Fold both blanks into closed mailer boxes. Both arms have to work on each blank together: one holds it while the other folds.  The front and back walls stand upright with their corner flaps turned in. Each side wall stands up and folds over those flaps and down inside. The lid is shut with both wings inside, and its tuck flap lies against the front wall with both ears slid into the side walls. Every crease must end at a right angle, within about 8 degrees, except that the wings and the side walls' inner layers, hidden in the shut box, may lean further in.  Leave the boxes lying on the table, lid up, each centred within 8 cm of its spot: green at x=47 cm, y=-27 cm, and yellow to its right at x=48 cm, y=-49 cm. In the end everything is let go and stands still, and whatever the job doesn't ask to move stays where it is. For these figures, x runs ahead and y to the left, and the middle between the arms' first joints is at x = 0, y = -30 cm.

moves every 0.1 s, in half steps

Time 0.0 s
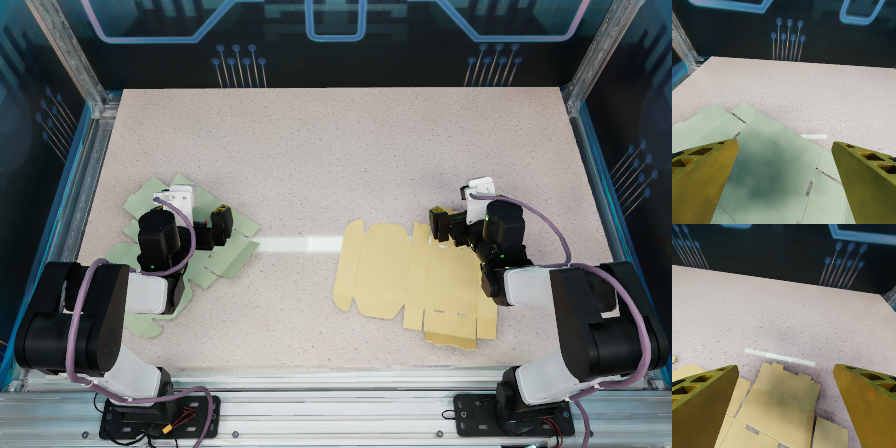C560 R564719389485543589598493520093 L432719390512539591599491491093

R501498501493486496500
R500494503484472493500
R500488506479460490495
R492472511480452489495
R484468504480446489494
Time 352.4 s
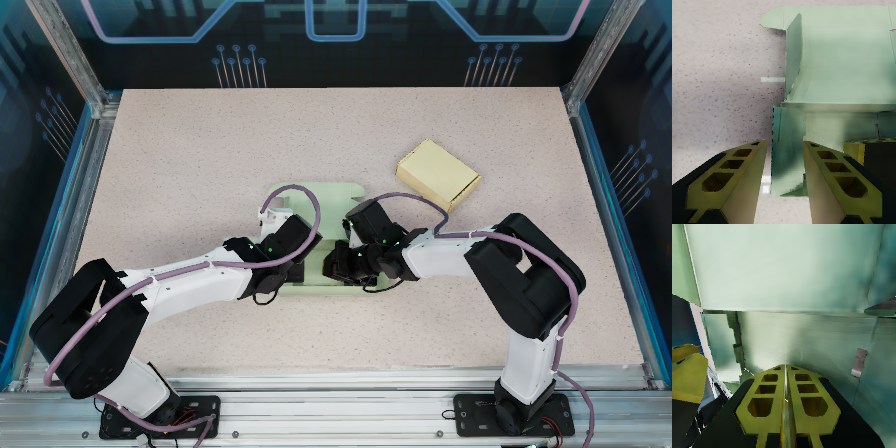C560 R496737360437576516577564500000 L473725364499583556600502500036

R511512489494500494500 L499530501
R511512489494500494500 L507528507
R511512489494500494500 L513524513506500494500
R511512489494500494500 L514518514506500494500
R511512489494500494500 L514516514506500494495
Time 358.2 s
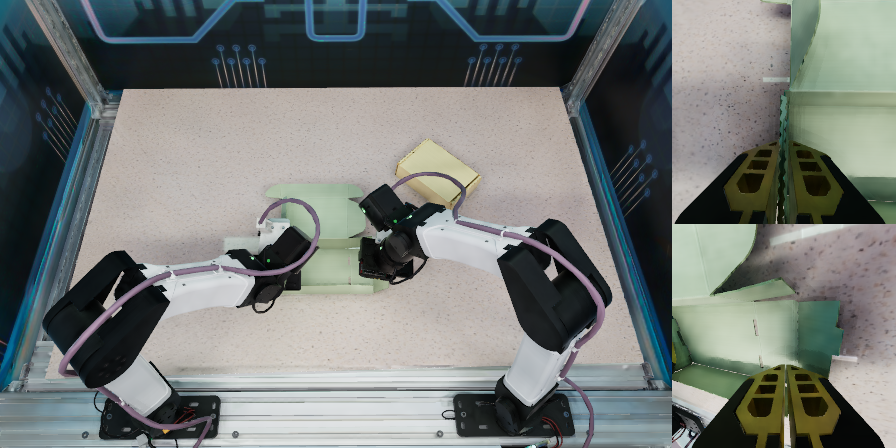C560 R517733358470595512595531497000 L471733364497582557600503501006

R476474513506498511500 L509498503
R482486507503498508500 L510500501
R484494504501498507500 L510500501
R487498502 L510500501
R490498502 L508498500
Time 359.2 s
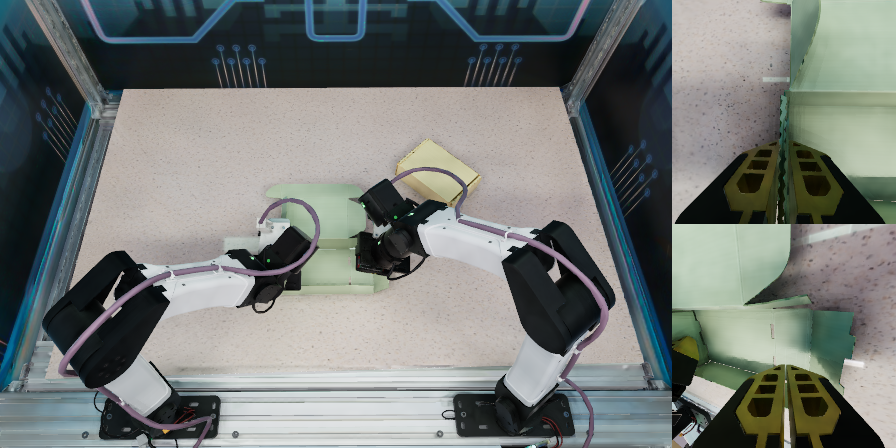C560 R515731359465593513594535498000 L471733364498582557600502501006

L507498501
L506500503
L504500501
hold
hold
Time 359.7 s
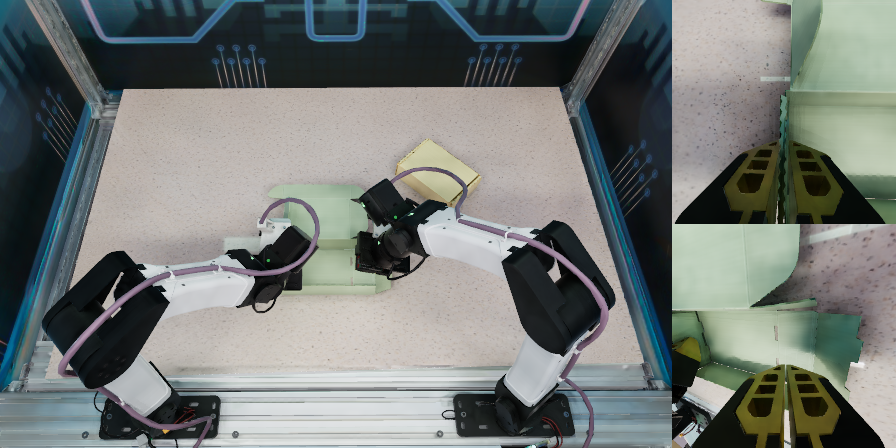C560 R515731359465593514594535498000 L472733364499583556600501500006

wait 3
R501512499
R503522500
R503528500
R504534499
R507538493496500496500
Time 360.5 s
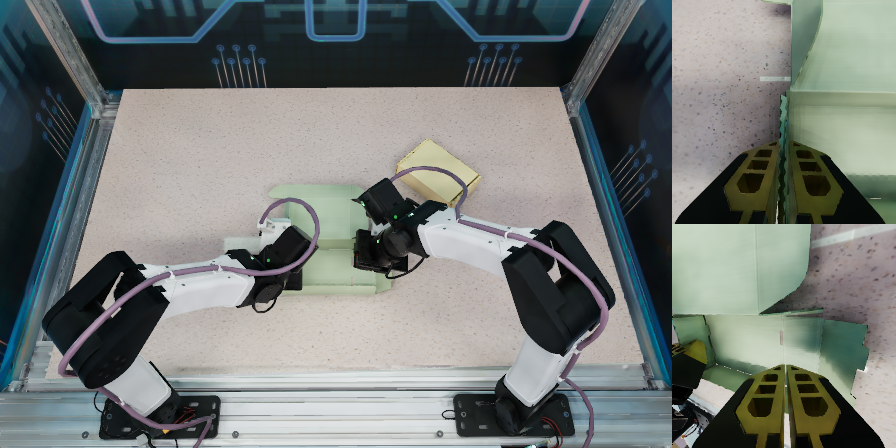C560 R514730361463592516593537499000 L472733364500583556600501500006

R510544490494500494500
R511550489493500493500
R513548487493500493500
R513546487493500493500
R511542489493500493500
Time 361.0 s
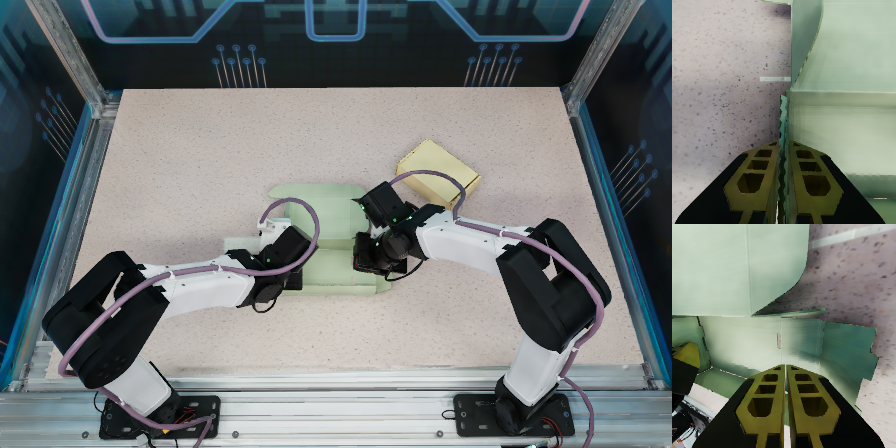C560 R514733361463592516593537499000 L472733364500583557600500500006

R511538489493500493500
R511536489493500493500
R513534487493500493500
R513532487493500493500
R511532486493500493500
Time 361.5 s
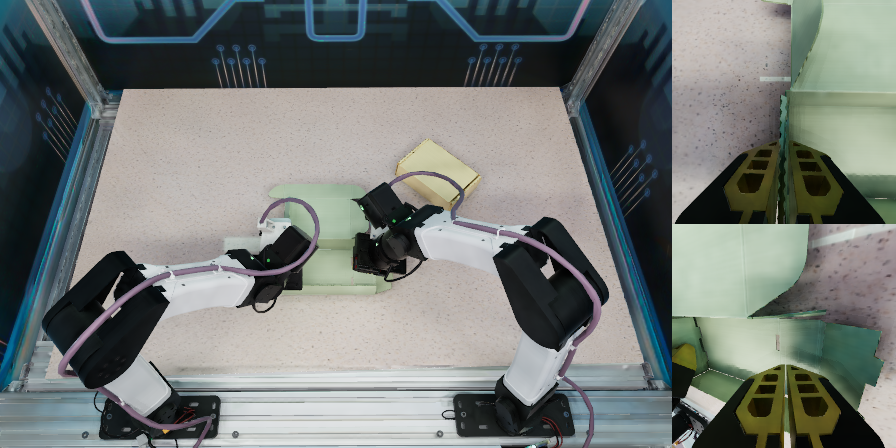C560 R514734361464592516593537499000 L472733364500583557600500500006

R511530489494500494500
R508520491
R504506499
R503504500
R503504500
R503504500
R503504500
R501504499
R503504497
R501502499
R503502497
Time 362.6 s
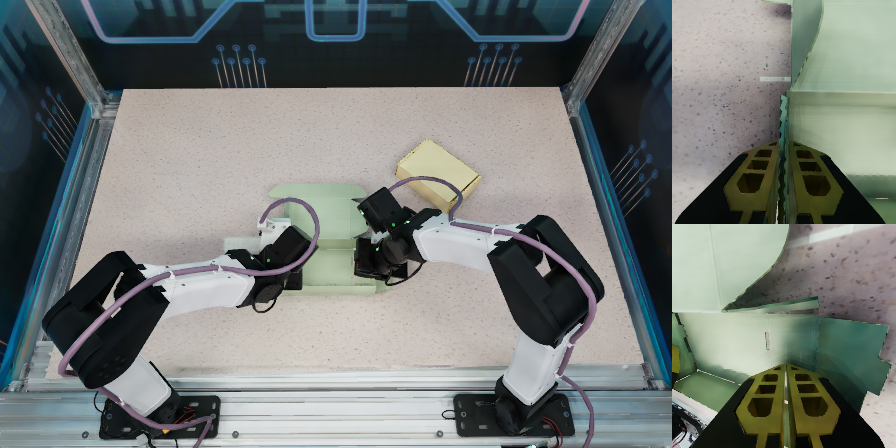C560 R515737360465593514593536499000 L472733364500582557600501500006

R503502497
R503502497
R503502497
R503502497
R503502497
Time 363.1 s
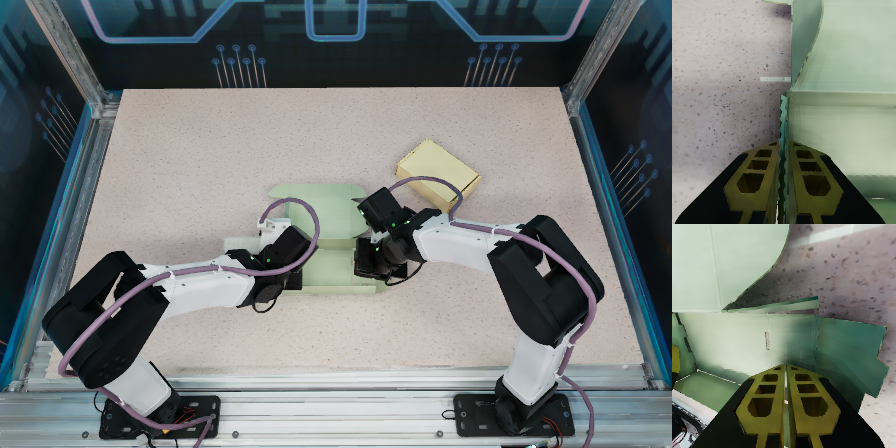C560 R514737360465593514593536499000 L472733364499582557600501500006

R503502497
R503502497
R503502497
R503502497
R503504497
R504470499
R504440499
R504406493497502500522
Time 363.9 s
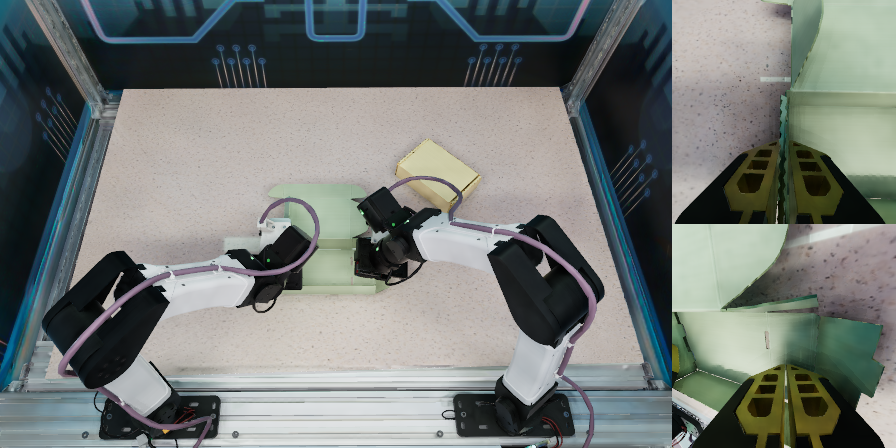C560 R515736359466593512594534498005 L472733365499582557600501500006

R500374489499502504522
R494368469506502508537
R492382445509502511525
R495414436506504508513
R491448418501506504525
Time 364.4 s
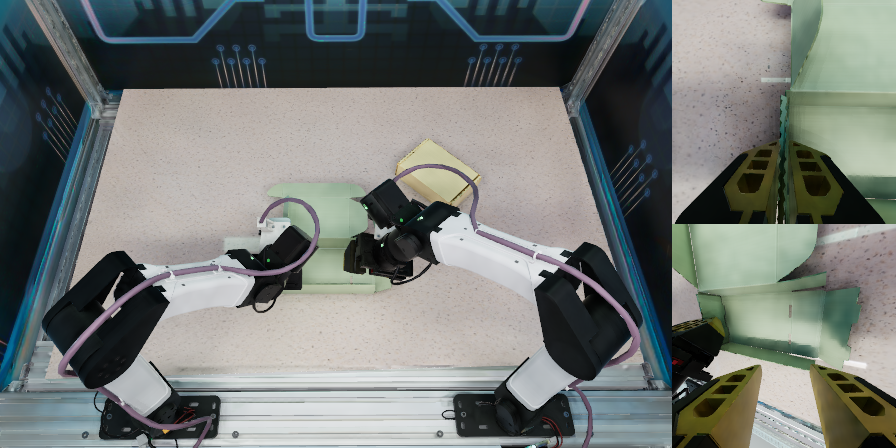C560 R514720352462591515592538501052 L471733365499582557600501500006

R489470414500508500524
R488476424500510500513
R480486449509514503516
R474496475516518504515
R477498492517516505508
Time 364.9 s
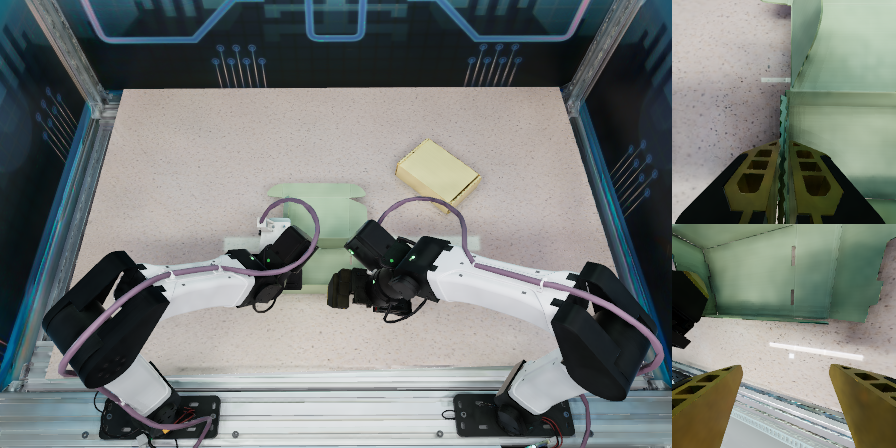C560 R511724337467593514594534501085 L471733365499582557600501500006

R472492512520516508500
R468490527523516511500
R469494529523516508500
R472500523518514507500
R476496521516512507500
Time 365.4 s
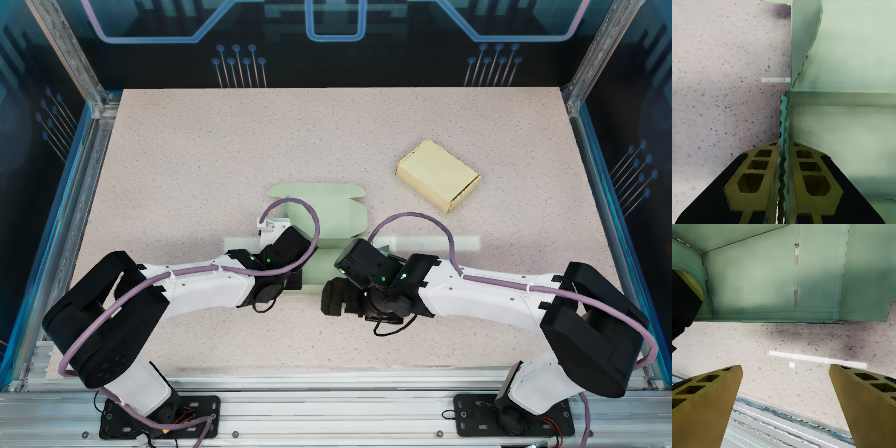C560 R509728338468592523594533500085 L471733365499582557600501500006

R479490524516512507500
R480488526516510507500
R479488527514510506500
R482492527516508504500
R482490524513508504500
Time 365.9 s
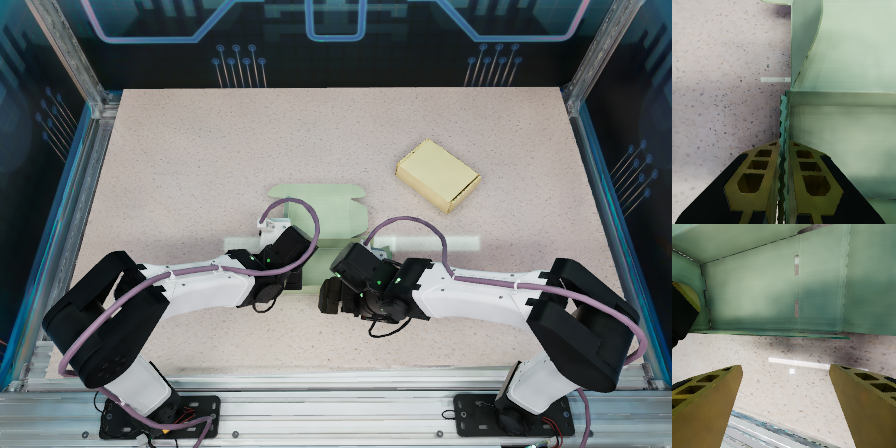C560 R508730340469591528595532499085 L472733365499582557600501500006

R483484520511508506500
R485480516510506507500
R485478513510506507500
R485480510507506507500
R486480509507506507500
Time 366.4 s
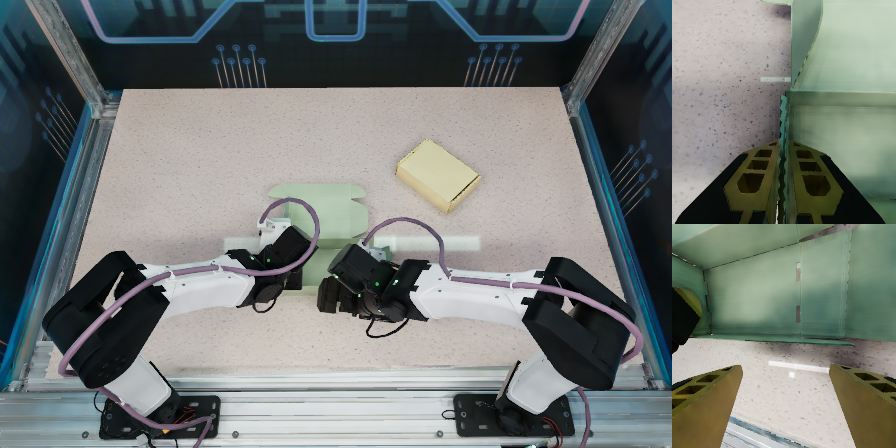C560 R507731342470590531595532499085 L472733364499582557600501500006

R487480510506504506500
R490482510506504506500
R490482507503502506500
R490484507
R490484504
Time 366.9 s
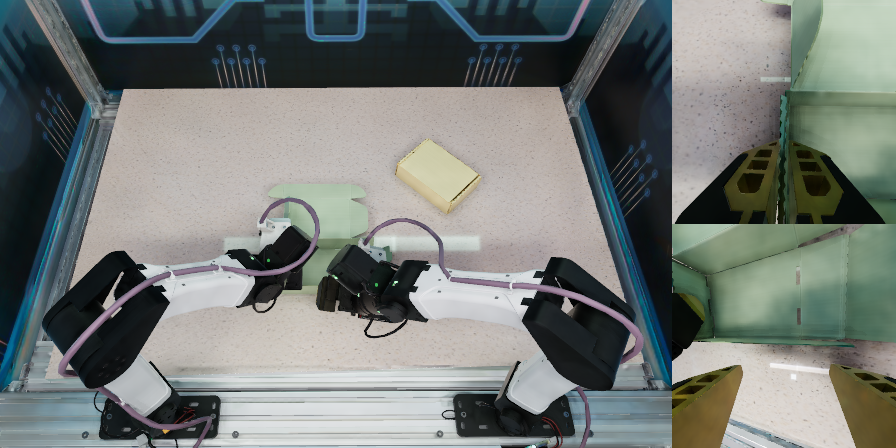C560 R507731342470589533594533497085 L472733364499582557600501500006

R490484504
R493486504
R494490503
R497492500
R497494500
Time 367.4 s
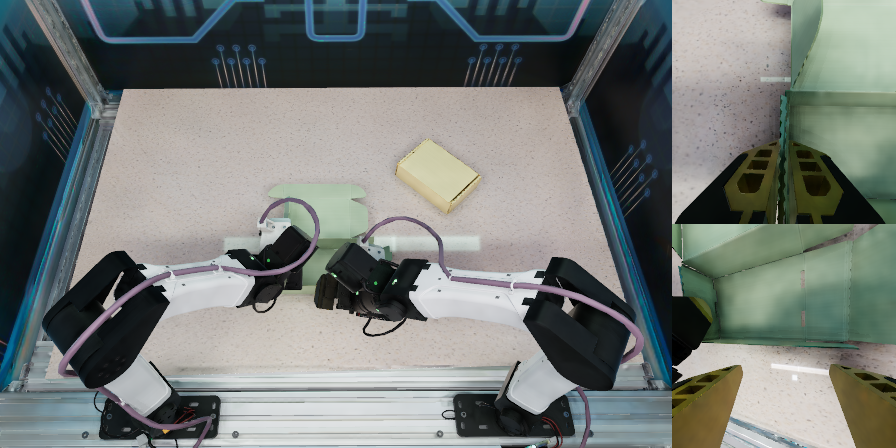C560 R506729343469589534594534497085 L472733364499582557600501500006

R497494500
R500498500
hold
hold
hold
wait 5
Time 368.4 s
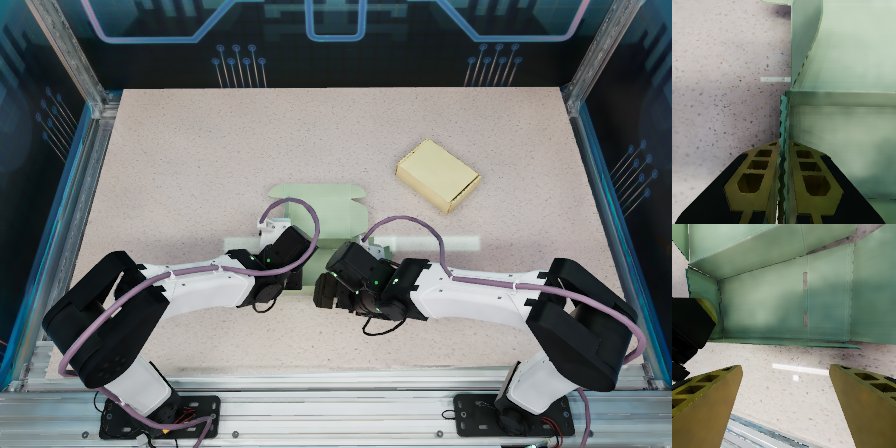C560 R506729343468588534594535497085 L472733364499582557600501500006

R500502511
R500502528
R499500541497496500500
R499500552493494501500
R498508548483488503495
